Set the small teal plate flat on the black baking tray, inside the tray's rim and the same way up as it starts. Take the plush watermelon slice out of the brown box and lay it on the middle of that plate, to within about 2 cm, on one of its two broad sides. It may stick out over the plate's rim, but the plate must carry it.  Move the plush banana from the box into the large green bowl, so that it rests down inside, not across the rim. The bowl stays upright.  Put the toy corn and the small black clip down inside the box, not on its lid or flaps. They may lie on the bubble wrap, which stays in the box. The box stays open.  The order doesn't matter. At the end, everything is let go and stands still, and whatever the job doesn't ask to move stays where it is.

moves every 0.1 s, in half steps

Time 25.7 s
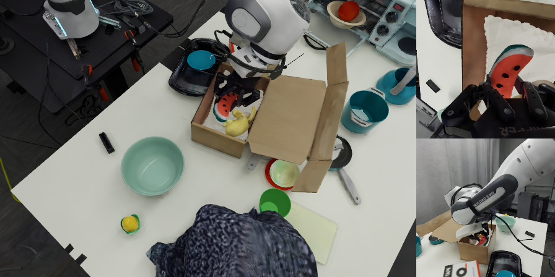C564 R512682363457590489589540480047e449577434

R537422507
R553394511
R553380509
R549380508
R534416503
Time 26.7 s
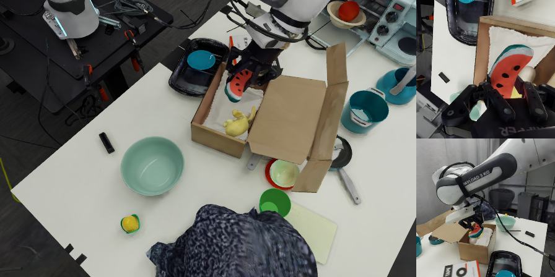C564 R520662366456589489589541480047e449577434

R510496494
R512496495
R510496494
R509496498
R504498501
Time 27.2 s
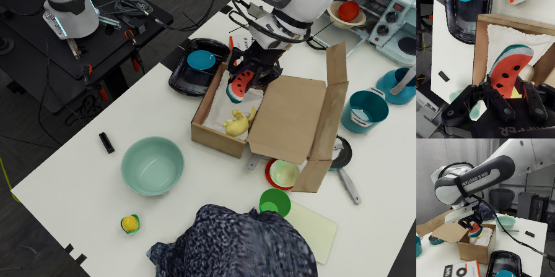C564 R521661365456589488589541480047e450579433

R503498503
hold
hold
hold
hold
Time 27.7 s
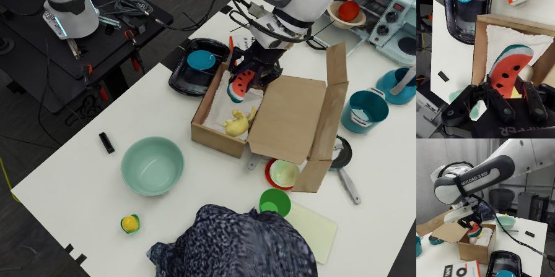C564 R521661365457589489589541480047e450579434

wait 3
R485488525
R471478548
R468474554502500500490
R459466572
R453462581500502500490
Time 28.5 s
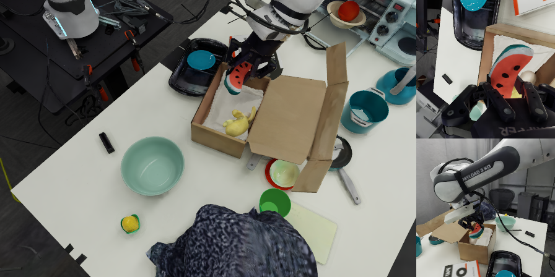C564 R519659372455589491589542482047e448573437

R445462587
R439466594498504501490
R435472595
R431478594498502500490
R430496589
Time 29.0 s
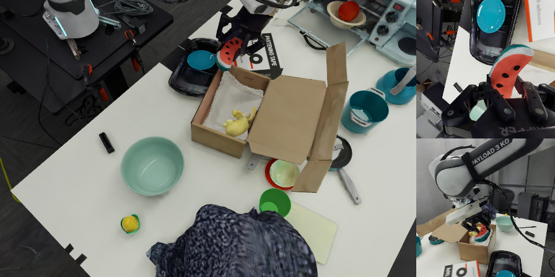C564 R512653388454589494588544482047e442560444

R430514588496502499490
R431526584
R435542578496502501490
R439554571
R442560566
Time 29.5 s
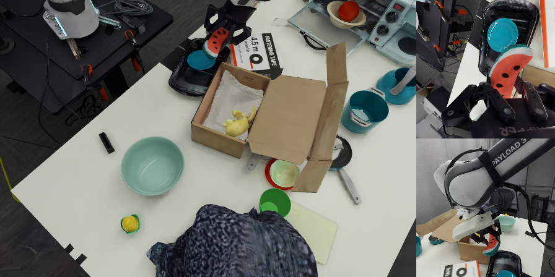C564 R504660403452588496587546482047e436553449

R447568561494500499490
R450570559496500499490
R452570558
R456572553
R462568546495502497490
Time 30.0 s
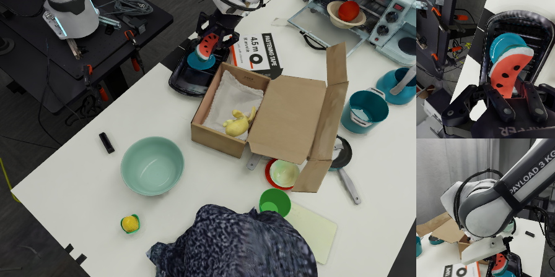C564 R498674413451587496586548483047e436552452

R467562541497504497490
R476544529
R483542518497504497490
R491540510495502497490
R494540509495502497490
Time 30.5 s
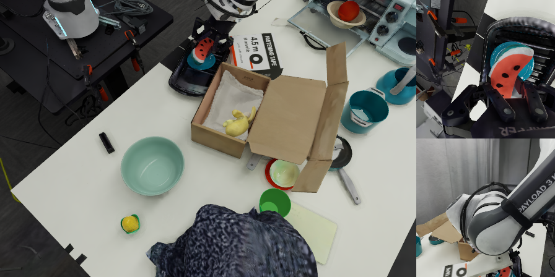C564 R494682416450587497586548482047e437553452

R494540509495502497490
R494532507
R494528507
R496526507
R496526507
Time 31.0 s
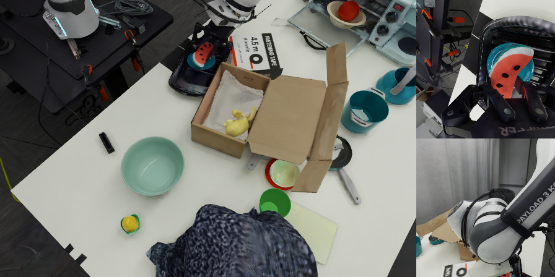C564 R494686416450587496586548482047e439555452

R496526507
R496524507
R496518507
R496512507
R496508507497504495517
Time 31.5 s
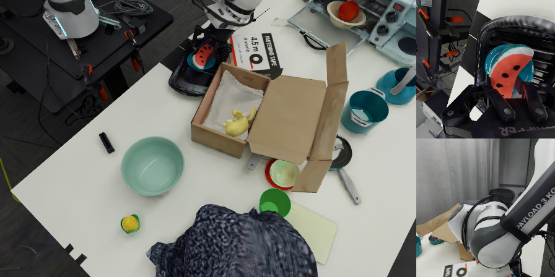C564 R494689416450587496586548482047e440556452

R496508507497504495517
R494506507499502498517
R494502507499500498511
R497498505
R497494503
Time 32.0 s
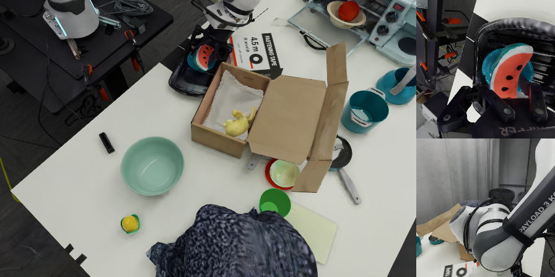C564 R494691417452588496586547481064e439555452

R496492501
R496494499
R499494498
R499496498
hold
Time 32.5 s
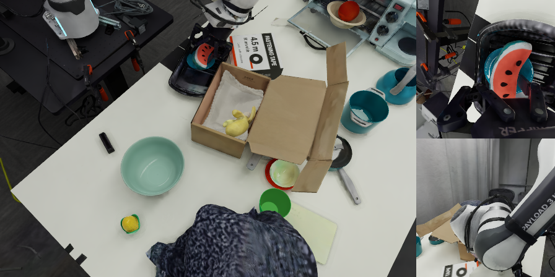C564 R494690418452588496587546481064e438554453

hold
R499502496
R501502496
R501502496
R501502496
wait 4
R517470496
R532440496
R538416487496504499500
R538400481493510496500
R528402472484522492500
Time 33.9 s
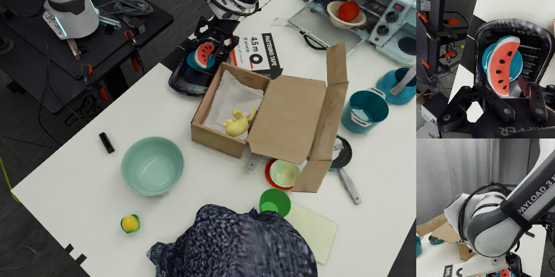C564 R499680415455589495588543477064e436552453

R519412468479532486500
R511422464475536483500
R507428463474538481500
R506440458474540479494
R507448454475542477494
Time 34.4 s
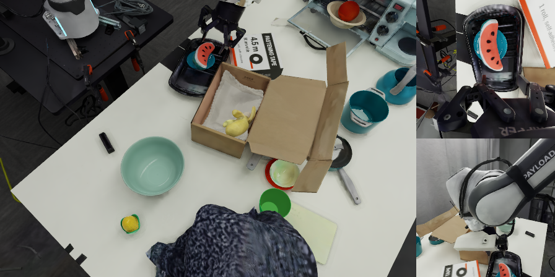C564 R504667407465593491584527452060e430547453

R509458449475542475494
R512464443478542474500
R513472441478542474500
R515478440480542474500
R516484438482542473500
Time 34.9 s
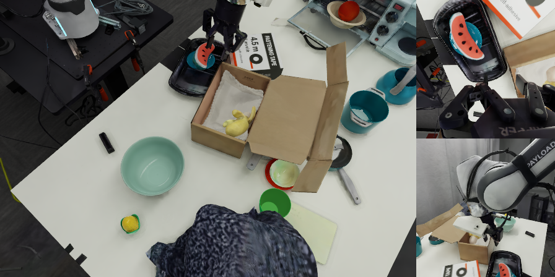C564 R508661394478596485571505429056e426544452

R518490438482544473500
R518494437485544471495
R518496437485544471495
R521500435487544470494
R521502435489544470500
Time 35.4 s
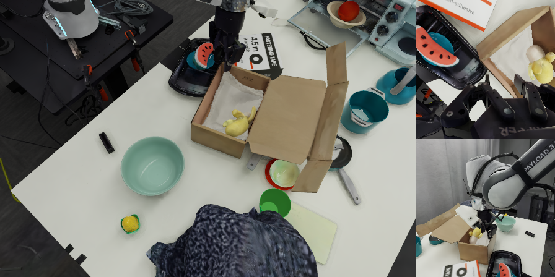C564 R512660381492597478549485414050e425544450

R523506434491544469500
R525512432494546467500
R529518433496546466500
R529522433496546466500
R522520454498534477500
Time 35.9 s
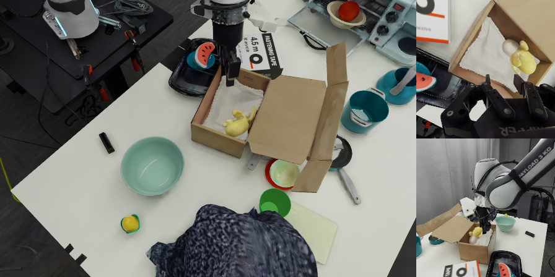C564 R515660368505596473521472406049e426545448

R521520458499530479495
R524520463501530480495
R524518461502528478500
R520516468502522484500
R518516470502520486500
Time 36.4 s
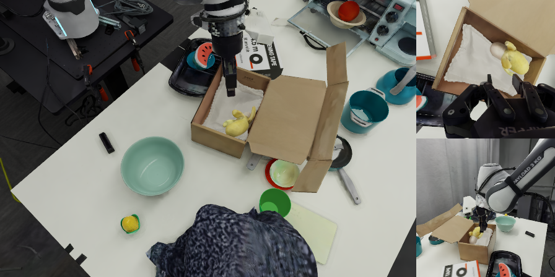C564 R517663362511595471503470405044e428547446

R519516474502518486500
R520514476502516486500
R520516476501516488500
R518516478503516488500e525522498
R520516478503516488500
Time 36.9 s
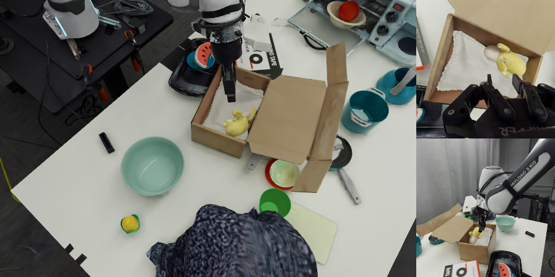C564 R518664359516594470493470405044e430548445

R520514476501514490500
R521510483500508494500
R519508488501506496500
R518506492
R518504494
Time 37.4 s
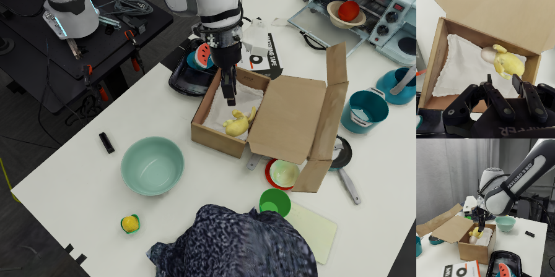C564 R519665357517594469489471405044e431550445

R518504494
R516506496
R514506495
R509506498
R504504499
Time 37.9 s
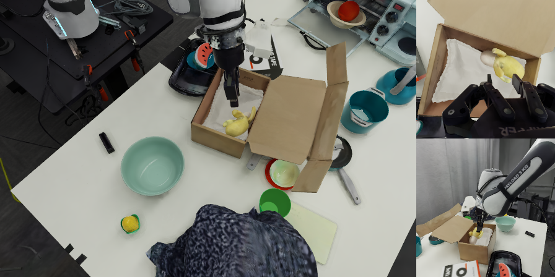C564 R521666356518593469487471405044e433551445

hold
hold
R496498501
R495498503
R497498503
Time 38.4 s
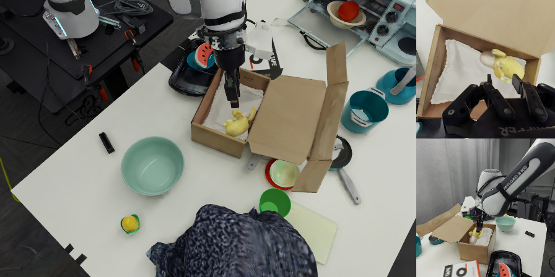C564 R521666356518593469487471405044e433551445

R497498503
R499498504
R499498504
R500496502
R503520495499496496500
R507544487500494494500
R511554482498492493500
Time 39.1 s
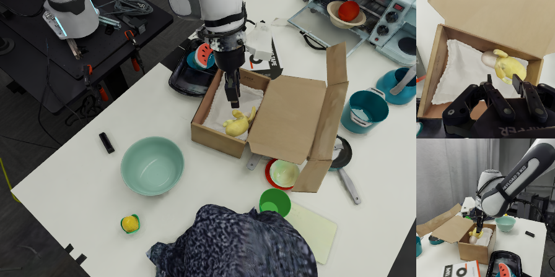C564 R521668356518594470488472405044e434552444

R510560478498494493500
R510554476495496495500
R514546479497496495500
R517530482497496495500
R516518486497496495500
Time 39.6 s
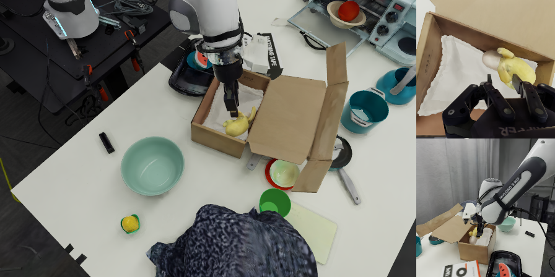C564 R521676354520593470489472405044e437556441

R514510487497498495500
R511506488497498495500
R511506490497498495500
R509506490
R506508491
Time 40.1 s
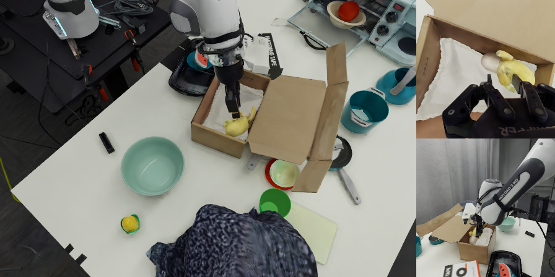C564 R522676353521593470489472405044e437557441

R504506493
R503504497498500500460
R502500499500500500460
R502498500500500500460
R501498502500500500468
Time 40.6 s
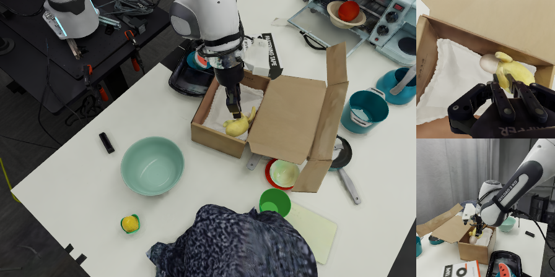C564 R523677352522593469489471405019e438557440

R500500502500500500477
R498500501500500500486
R498500501500500500491
R498500501500500500493
R498500501500500500493
R498500501500500500493
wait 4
R483472508
R467446514
